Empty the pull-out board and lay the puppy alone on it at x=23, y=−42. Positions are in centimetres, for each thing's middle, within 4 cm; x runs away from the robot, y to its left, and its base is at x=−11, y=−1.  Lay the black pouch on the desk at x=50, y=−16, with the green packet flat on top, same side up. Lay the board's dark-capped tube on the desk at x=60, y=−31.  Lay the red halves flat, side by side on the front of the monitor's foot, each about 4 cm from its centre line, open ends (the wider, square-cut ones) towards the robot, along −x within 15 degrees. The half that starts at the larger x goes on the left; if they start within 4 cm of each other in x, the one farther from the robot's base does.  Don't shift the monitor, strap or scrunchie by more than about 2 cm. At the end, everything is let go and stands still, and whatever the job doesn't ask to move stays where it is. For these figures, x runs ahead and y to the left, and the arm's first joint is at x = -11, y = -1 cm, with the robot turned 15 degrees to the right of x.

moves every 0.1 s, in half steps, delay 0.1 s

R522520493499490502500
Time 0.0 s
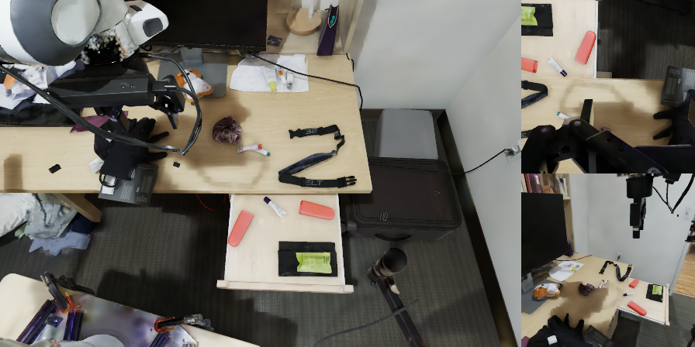C563 R450630340508599487400508499087e412541235

R542540484499480504500
R564556477498472506500
R561548480499476504500
R565550479499474502500
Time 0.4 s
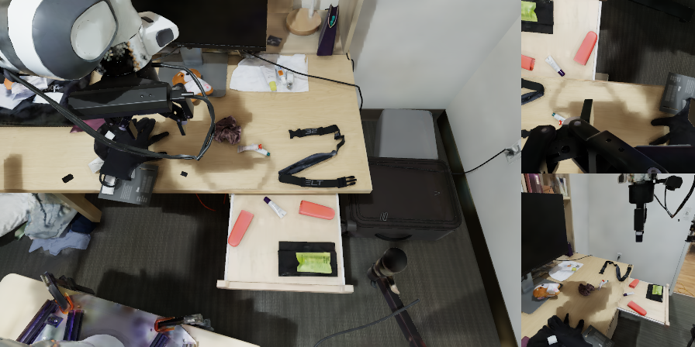C563 R454635338506599487401505491087e413541235

R567552480499472502500
R572558478499468502500
R560548482499474502500
R563550481499474502500
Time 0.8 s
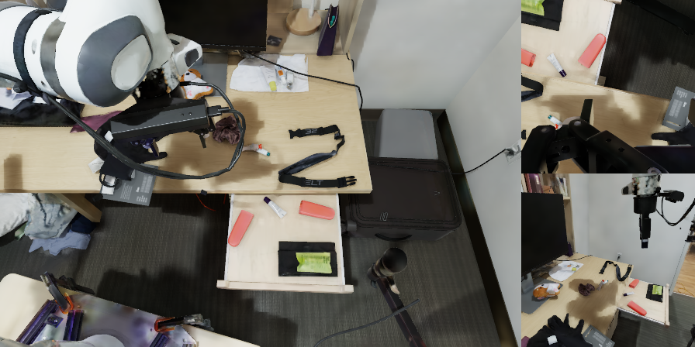C563 R462643335506599486402503478087e415541237

R565552479499470502500
R575558477499466502500
R563546481499474502500
R565548479499474502500
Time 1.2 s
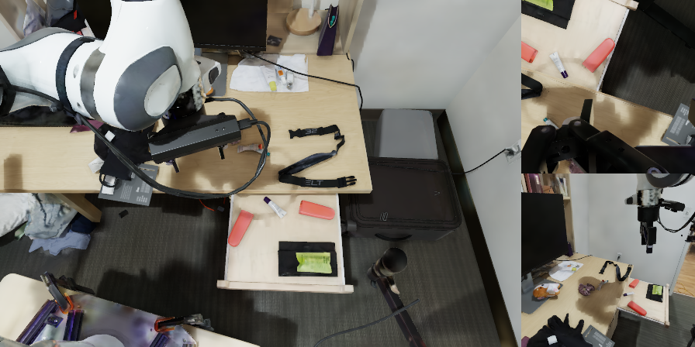C563 R471651331505599486406500465087e417541240

R567550480501470503500
R574558478501466503500
R561548480499474502500
R563550479499472502500
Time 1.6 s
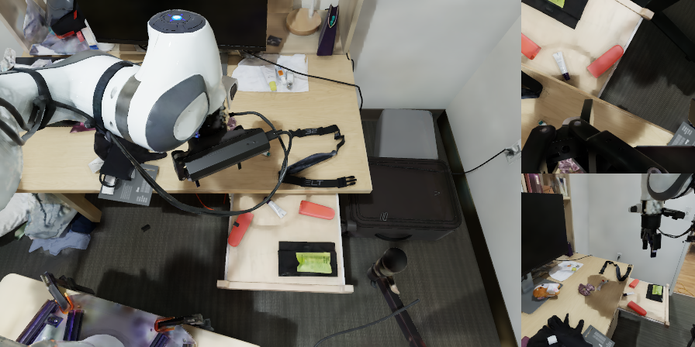C563 R479658328504599487412497453087e420541244

R567552480499470502500
R574558478499466502500
R563548481499474502500
R563550481499474502500
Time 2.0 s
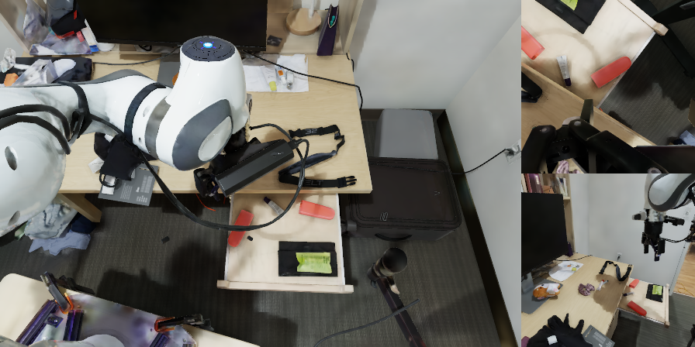C563 R487666325504599487419495442087e423542249

R566552482501472503500
R573558482500468504500
R561546486500476504500
R564550488500476504500
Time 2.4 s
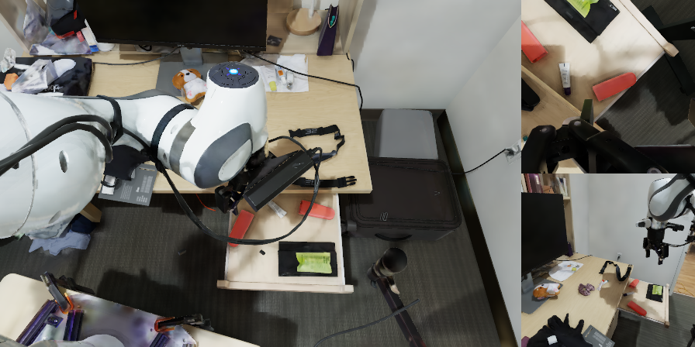C563 R495674321504599486428493431087e426544254

R569550492502472505500
R579556489502468505500
R567546491502476505500
R572548490500476504500
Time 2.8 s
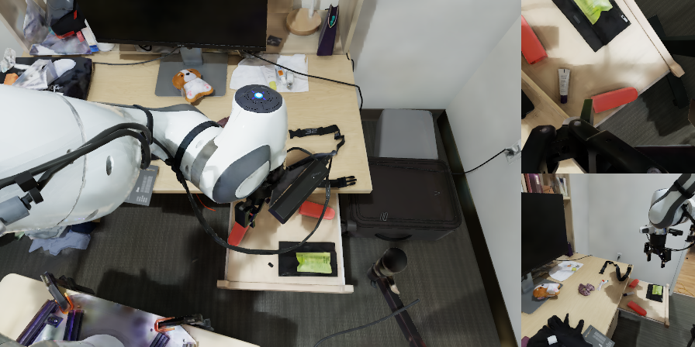C563 R503681317503599487438492422087e430546261

R574552491500472504500
R581558489500468504500
R569548493501476503500
R571550492500476504500
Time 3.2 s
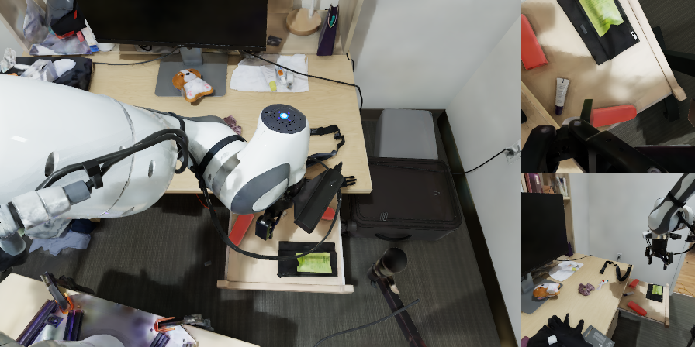C563 R512689314503599486449490415087e436550267

R573554493502472505500
R580560491502468505500
R568548495503476503500
R566556495503476503500
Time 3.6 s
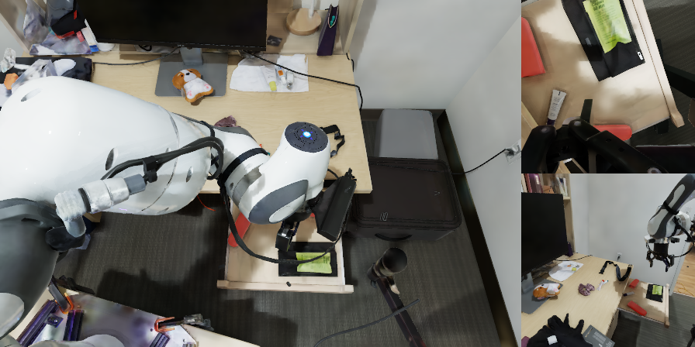C563 R520696311502599486461488409087e442554273

R563562496502472505500
R569570493502468505500
R559558496502476505500
R553568496503476503500
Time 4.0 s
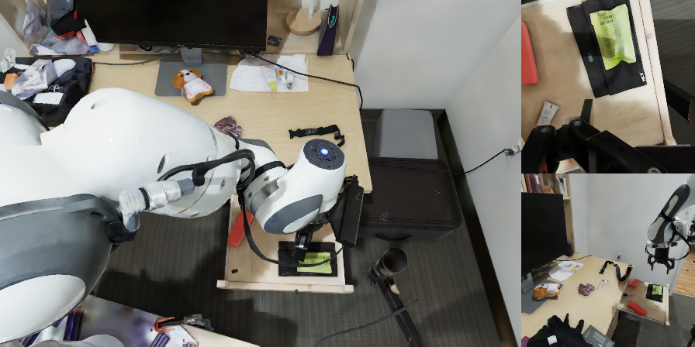C563 R526703308501599486472487405087e448559276

R548574498505472504500
R545582500504470506500
R539570499504476506500
R533564502503482503500
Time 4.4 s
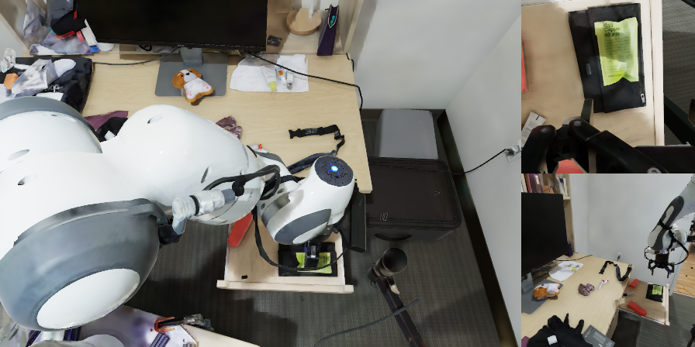C563 R532715305500599486487486402087e457567279

R528556506504486501500
R522550510504488501500
R518544509504490501500
R518536509506492500500e533526493
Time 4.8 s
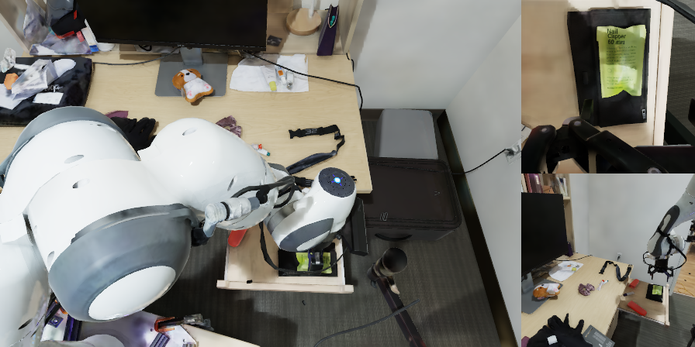C563 R534723304500599485494485401087e462573281

R519530507506494500500e530522488
R518524504504494500500
R519520501503494499500
R518518503503492499500
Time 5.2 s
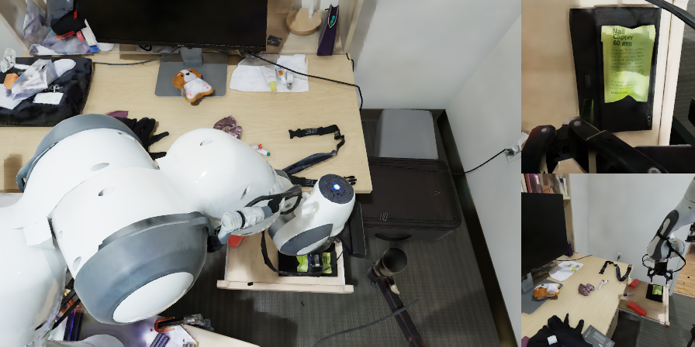C563 R534728304499599487496487401087e465576281

R518520504503492499500
R518516504503494499500
R518510504e520512486
R518504504e518508485
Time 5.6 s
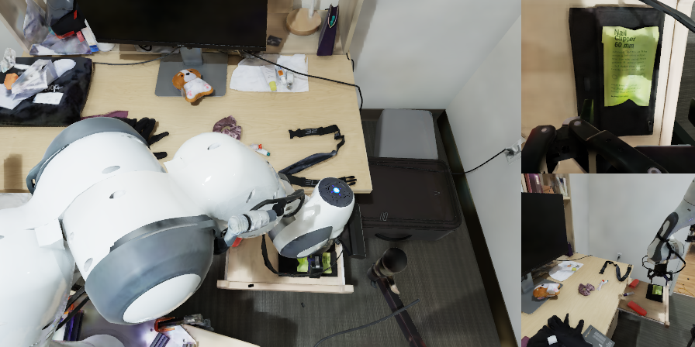C563 R534730304499599487498487401087e466577281

R518502504
R518500504
R515500506
R511500504
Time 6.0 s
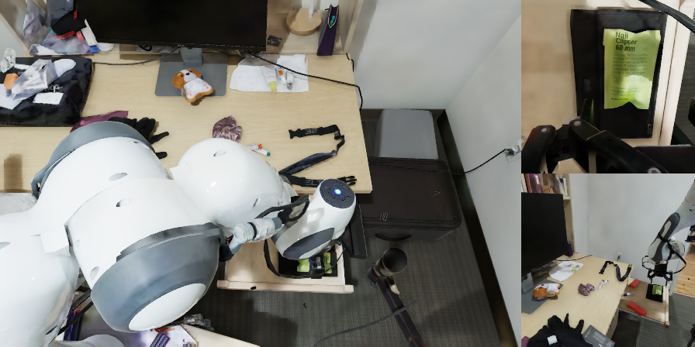C563 R535731304499599488499488401087e467578279

R508502503
R504502501
hold
hold
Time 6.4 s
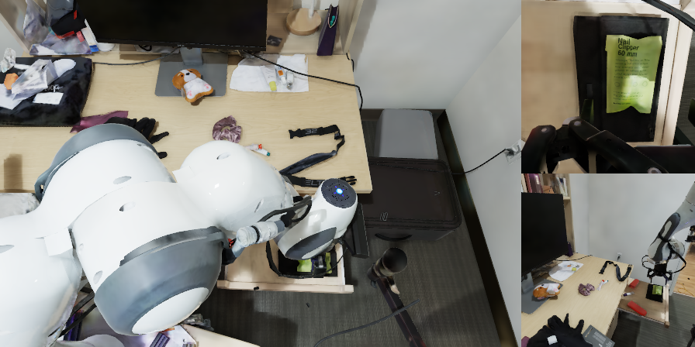C563 R536731305500599488499488401087e468578279

hold
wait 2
R500526494513500500500
R500554489525500501500
R497578484523500500500
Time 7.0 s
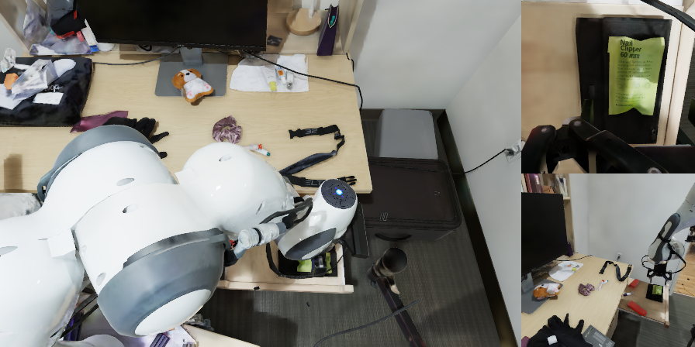C563 R537732305501600490499490400087e470579278

R494592476516500502500e564558453
R493578485510498502500e550554469
R492562499506496502500
R498538506
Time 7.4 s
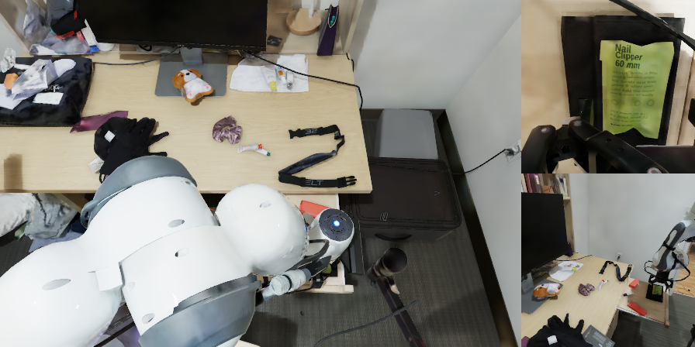C563 R536744302500600499498499400087e477586272

R501522509
R503510510
R502504505e507506492
Re505504491
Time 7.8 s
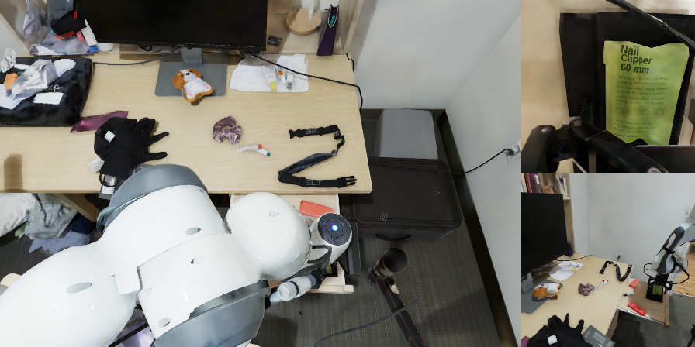C563 R536748303500600500499500400087e480589271

hold
R500504496
R500504496
R499504497500500500460
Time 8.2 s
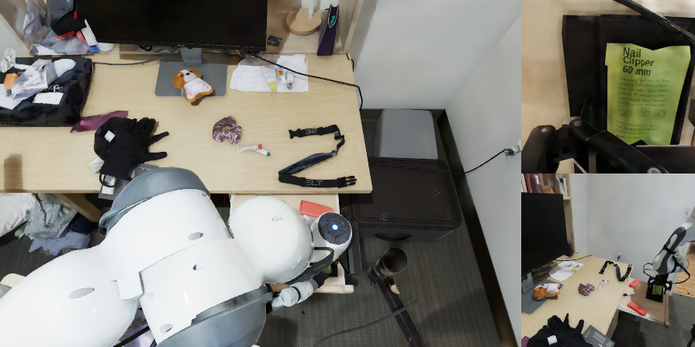C563 R536748303500600500499500400087e480589270

R498502499500500500460
R498500499500500500460
R500500500500500500460
R494504498499500502460
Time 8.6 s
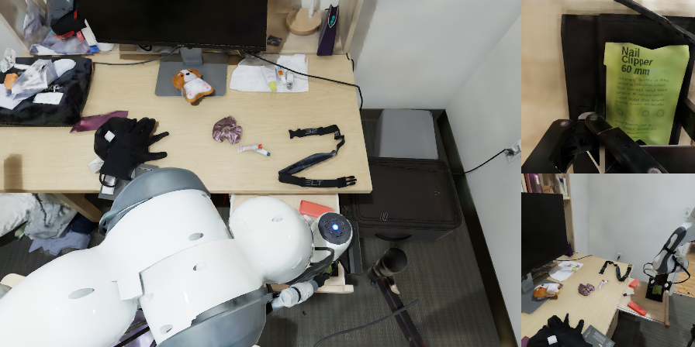C563 R537748303500600500499500400067e480589270

R496504499499500502460
R496504499499500502460
R496502499
R496502499
R496502499
R496502499
R496480499
R496460499
R490424503
R486388508
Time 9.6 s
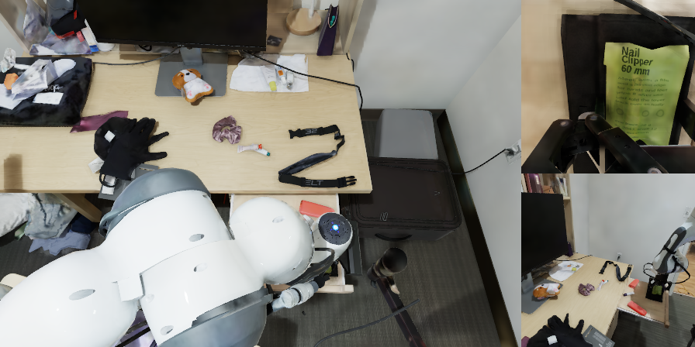C563 R537747303500600500499500400067e480588270

R474356518
R461336526
R460366517e432392475
R463404503e448420479
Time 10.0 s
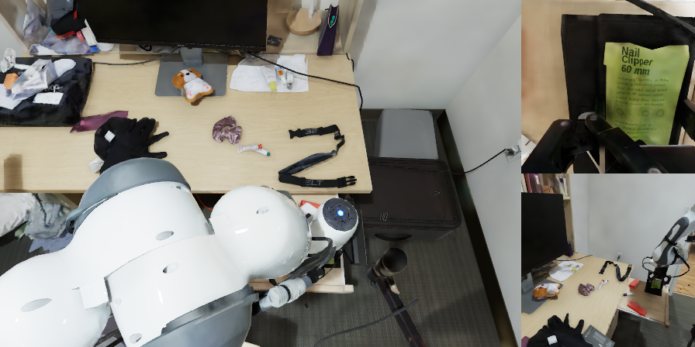C563 R536734308499600501499501400067e476580269

R472442490
R479466482
R485476484
R490476488
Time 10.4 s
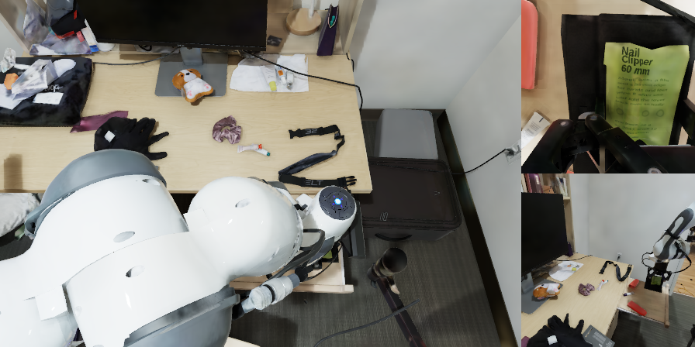C563 R533728309499600500499500400067e472574267

R491474495
R494476498
R496482499
R498492499
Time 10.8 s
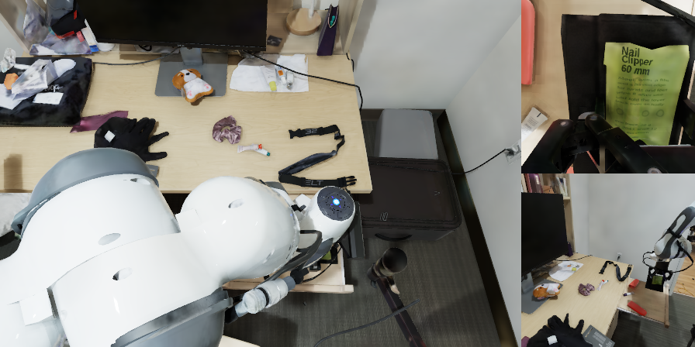C563 R532725308499600500499500400067e471572266

hold
R500506500
R502508501
R504506501
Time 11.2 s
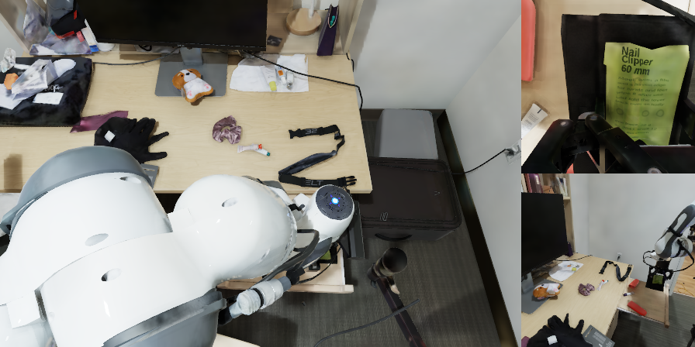C563 R531724307499600500499500400067e469570266

R503506503
R503506503
R503506503
R503506503
R503506503
R479474527501514498490
R453444551501528498490
R434436567501534498490
R418432572500534500490
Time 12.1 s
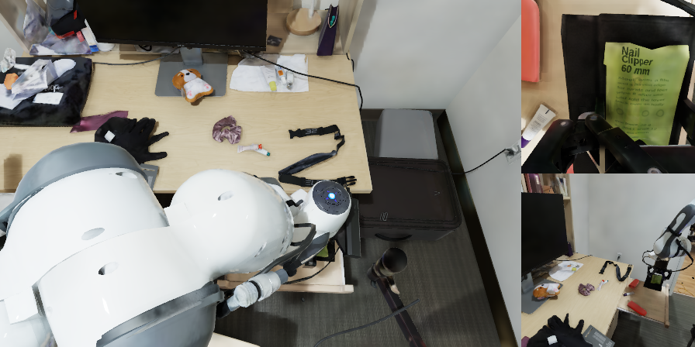C563 R529722311500600500492500400067e468570267

R412438564500534500490
R434454535500526500490
R438466530500526500490
R438476530500528500490
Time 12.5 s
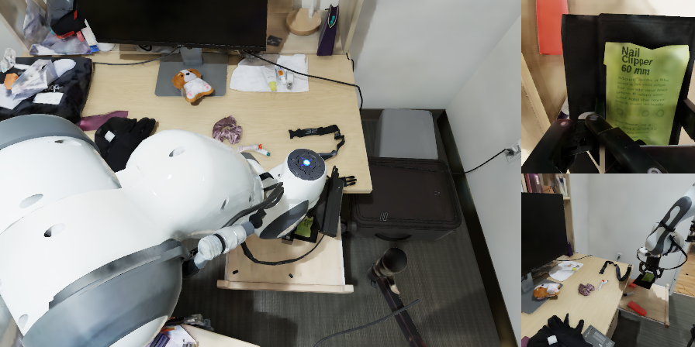C563 R519716323500600500478500403067e460565272

R429482542500532500490
R443482534500524500490
R440482542500524500490
R439482544501528498490
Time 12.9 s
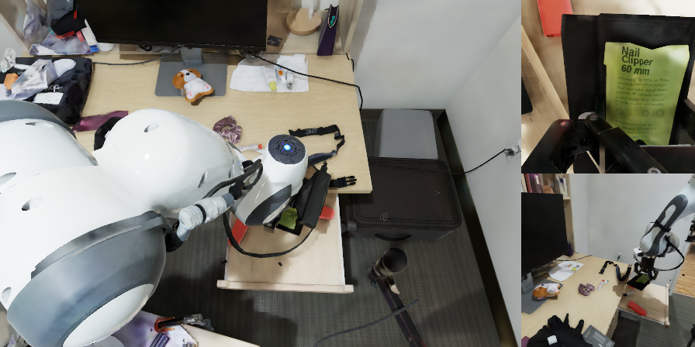C563 R510715330499600499466499406067e456564275

R433482548501532498490
R444482537501524498490
R440482540503524499490
R440482542503528499490
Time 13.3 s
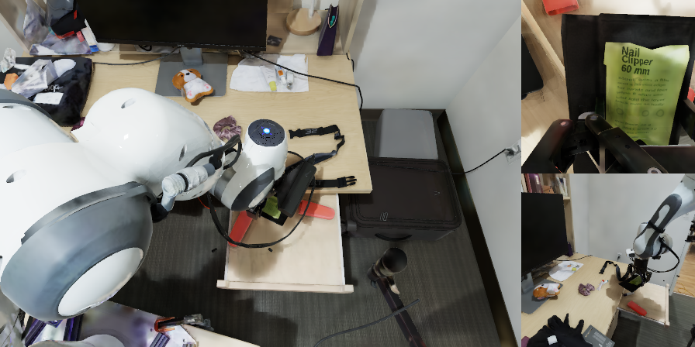C563 R501715338500600498454498411067e452564280

R435482548503532499490
R448484536503524499490
R446484542503524499490
R445484546503528499490
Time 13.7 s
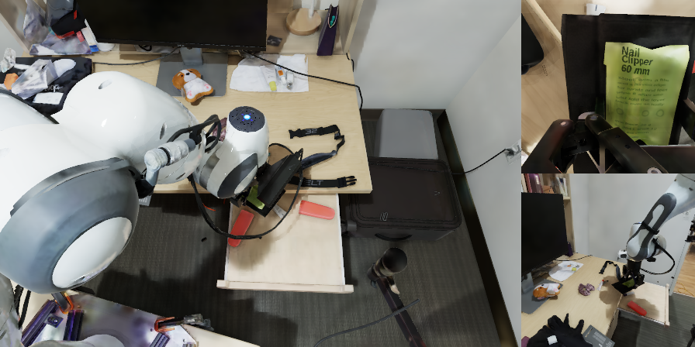C563 R492715345499600498444498417067e447563283

R439484554503532499490
R452484544503524499490
R451484550503524499490
R450484554503526499490
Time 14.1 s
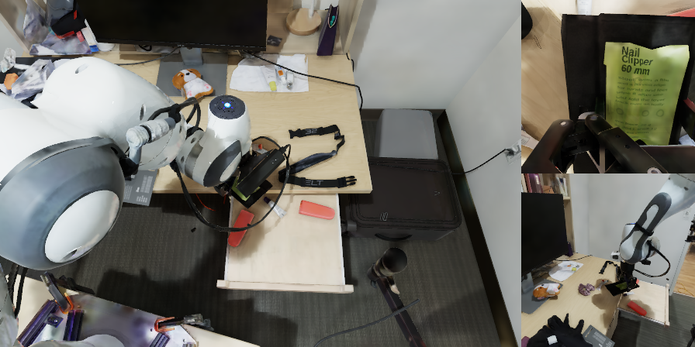C563 R482715352500600498434499425067e443564287

R444486560503530499490
R456488550502524501490
R451492552500526500490
R451494557500528500490
